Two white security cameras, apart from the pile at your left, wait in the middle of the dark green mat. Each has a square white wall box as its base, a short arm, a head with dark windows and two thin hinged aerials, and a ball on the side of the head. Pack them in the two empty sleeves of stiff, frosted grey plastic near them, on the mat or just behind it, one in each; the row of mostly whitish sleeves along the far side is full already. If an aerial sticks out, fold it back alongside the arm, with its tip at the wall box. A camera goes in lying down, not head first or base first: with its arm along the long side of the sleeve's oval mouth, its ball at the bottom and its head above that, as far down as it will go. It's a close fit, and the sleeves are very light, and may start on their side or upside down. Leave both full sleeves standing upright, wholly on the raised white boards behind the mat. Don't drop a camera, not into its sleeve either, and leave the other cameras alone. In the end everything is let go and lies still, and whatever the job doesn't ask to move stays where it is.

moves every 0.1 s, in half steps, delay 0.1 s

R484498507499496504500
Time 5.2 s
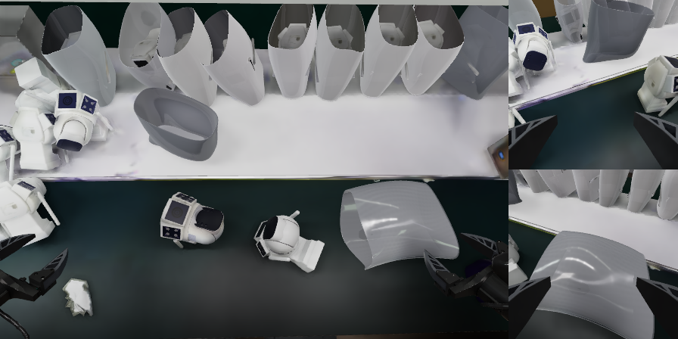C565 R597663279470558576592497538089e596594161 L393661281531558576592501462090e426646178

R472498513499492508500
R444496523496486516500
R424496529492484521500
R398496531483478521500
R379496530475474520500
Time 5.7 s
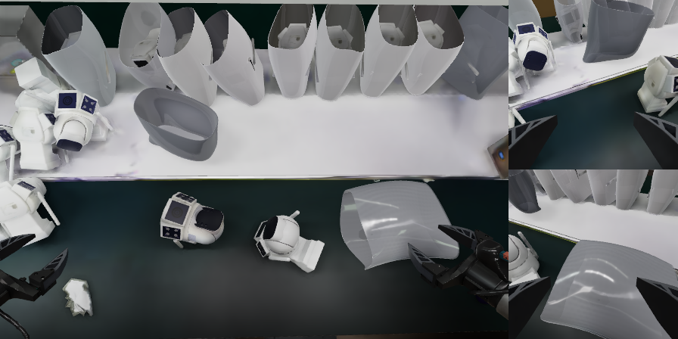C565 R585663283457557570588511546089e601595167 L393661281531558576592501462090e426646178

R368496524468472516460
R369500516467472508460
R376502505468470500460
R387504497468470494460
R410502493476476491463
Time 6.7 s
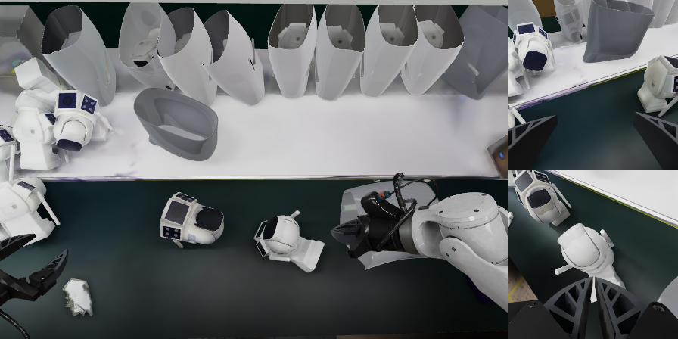C565 R540665285441579519569537562003e618591210 L393661281531558576592501462090e426646178

R456506487489484485500
R458506488491484484500
R456506487492482482500
R453506488491480479500
R449510487493478474500
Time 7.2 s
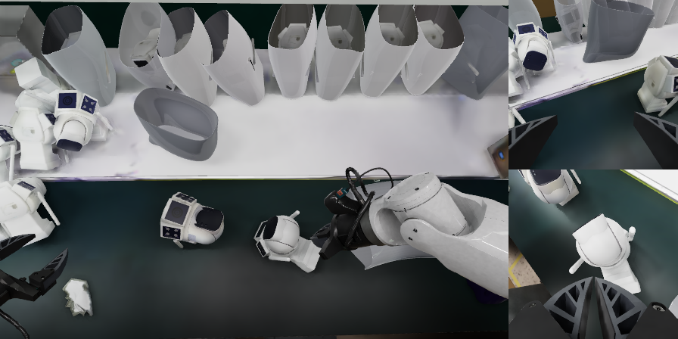C565 R529667281453588502566534567003e614584233 L393661281531558576592501462090e426646178

R449514487495476468500
R446516483498474461500e402430640
R445518487500472455500e364412645
R456520491508472447500
R458522497512474447500
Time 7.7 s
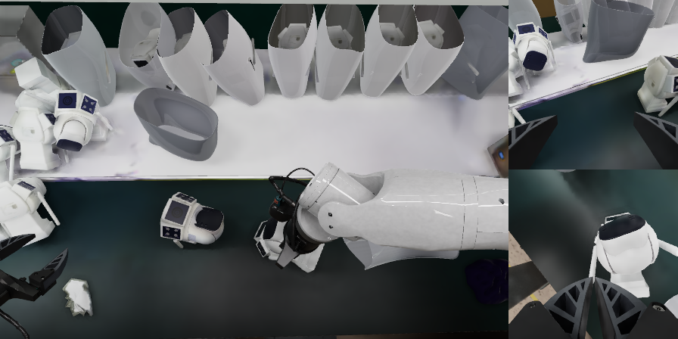C565 R516671278485599493560515579003e591571263 L393661281531558576592501462090e426646178

R466520500515478450500
R474518507517482455500e314444537
R482514508515488467500e353456514
R491508512514492475500
R498504506507496488500
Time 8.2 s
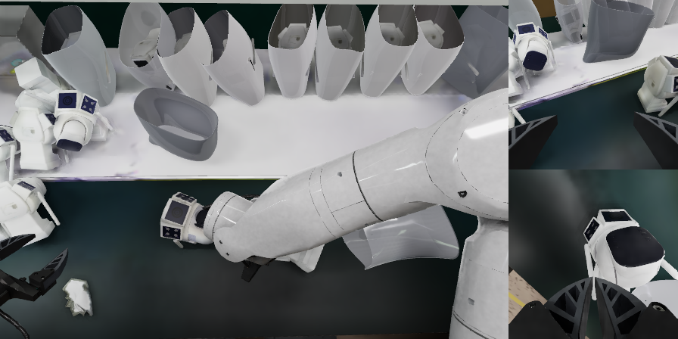C565 R509675278523597505548485587003e552558278 L393661281531558576592501462090e426646178

R499502504
R500500504
R500500504
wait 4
R504510501
R508520501498500499500
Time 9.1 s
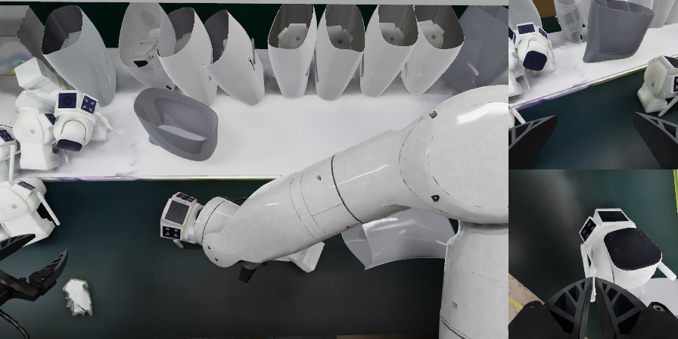C565 R509675279526596507546481587003e547558278 L393661281531558576592501462090e426646178

R517534494
R522544487499500502500
R535538477503498510500
R544528470504498512500e550504498
R547526467505498515500e558502495
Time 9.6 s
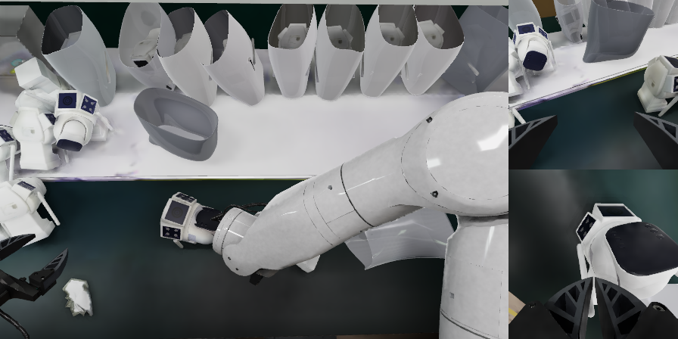C565 R514684277522597510546481587003e552563280 L393661281531558576592501462090e426646178

R548528469506496517500
R547536467506496517500
R544542465504498517500
R536548469504498517500
R529550475504498517500
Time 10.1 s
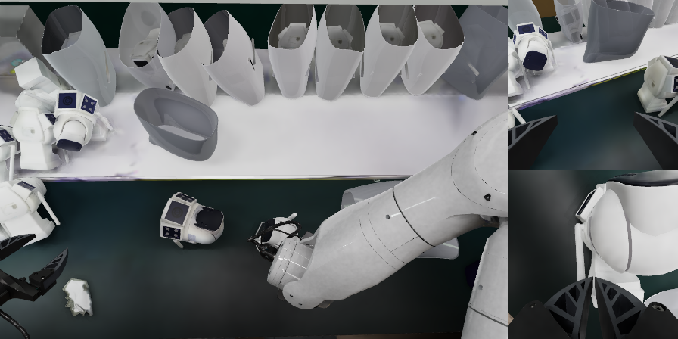C565 R523692273505598520545480587003e566567278 L393661281531558576592501462090e426646178

R522546476503498514500
R516540481502500511500
R510532485501500509500
R507528488500500506500
R505500493
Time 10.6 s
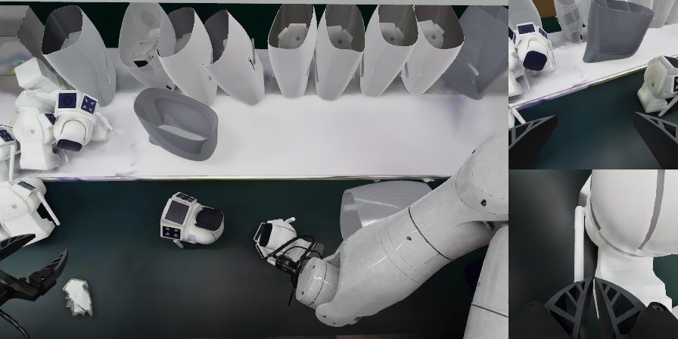C565 R527701271494597524546481587003e572575278 L393661281531558576592501462090e426646178

R502474494494500498500
R497438501489500496500
R490414509486498497500
R481398538483498495500e523412457
R474396556479500494500e512422459
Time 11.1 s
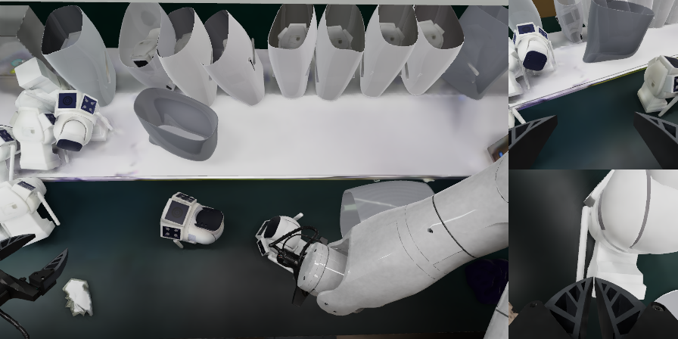C565 R528689270497599514545489589003e574564274 L393661281531558576592501462090e426646178

R463410589479502494500
R460426603478500491500
R462452608476500491500
R464472608476500491500e415510536
R474500595476502491500e405526540
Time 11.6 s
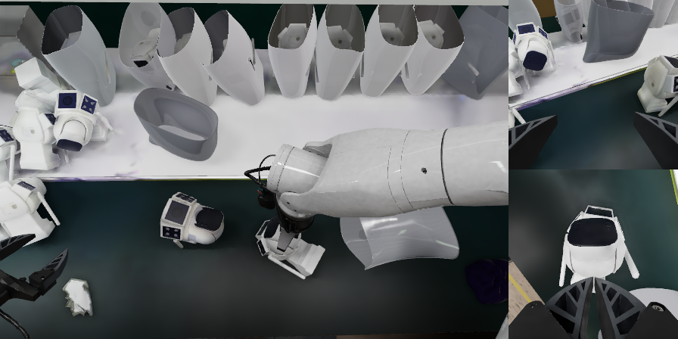C565 R521672288505600492544505590003e570554271 L393661281531558576592501462090e426646178

R484516590480500490500
R500540554488502493500
R510554525494502498500e455532517
R526552495497500501500e478510507
R537542487502500501500
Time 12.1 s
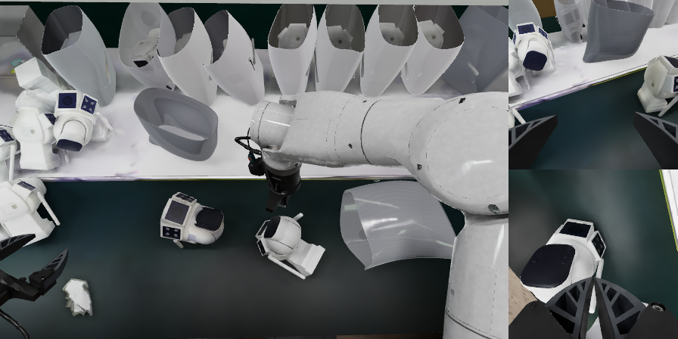C565 R518677305509597477545517588003e552562279 L393661281531558576592501462090e426646178

R547528473503502508500
R552518466505504515500e554476482
R554518467506506517500e560476478
R555524468507504516500
R550536466506504517500
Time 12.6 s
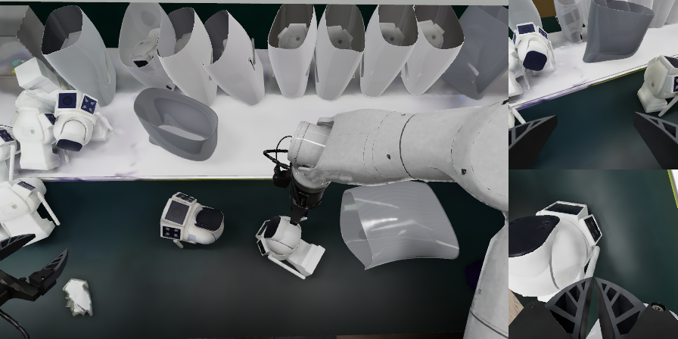C565 R530685300499599483544516588003e562560276 L393661281531558576592501462090e426646178

R542540469506504517500
R534548474506506517500
R528552477504506517500
R520548482505504515500
R511542487504504512500
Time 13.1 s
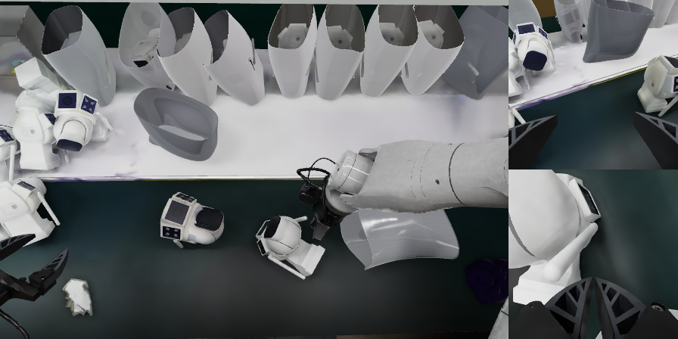C565 R539696296483598491544516588003e577564273 L393661281531558576592501462090e426646178

R506534490503502510500
R507528494503502508500
R506504496
R507484494
R508456497e525472475
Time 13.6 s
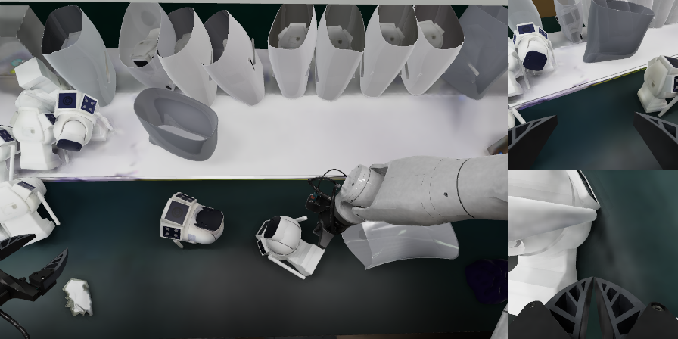C565 R540702294476597494545516588003e581569272 L393661281531558576592501462090e426646178

R511440494e530462467
R505448498
R503464497
R504484495
R501494498
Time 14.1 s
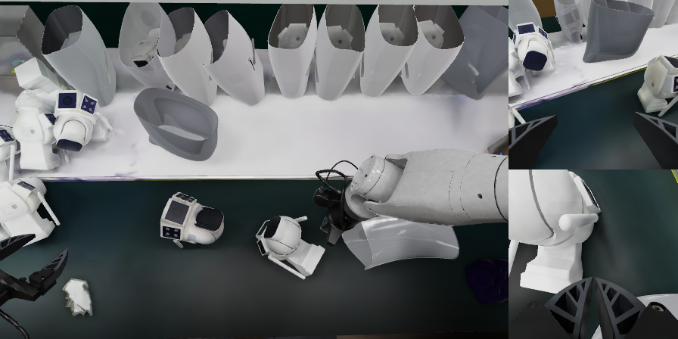C565 R543691294476597494545516588003e586562266 L393661281531558576592501462090e426646178

R500500496
R500500496
R500500496
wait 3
L508498501495508502500
L516496502490516503500
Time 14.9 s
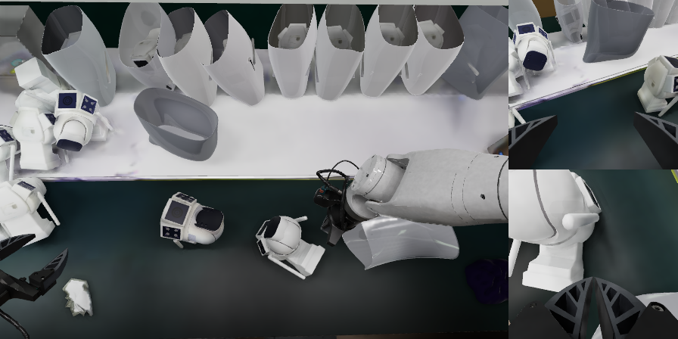C565 R543690294476597494545516588003e586561266 L393661281531558576592501462090e426646178

L530490505481530505500e406452489
L540486507474542507500e370430497
L555482508470558510488
L564476512469566507488
L574474525479570509488e360392585
